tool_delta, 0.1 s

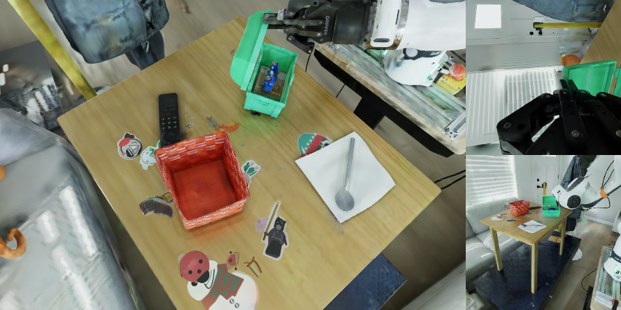R 69 399 472, -97 16 20, 15 99 -5, 6. Camera 550, 0 90 44, 100 0 0

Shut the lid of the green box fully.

R508516473529498497494
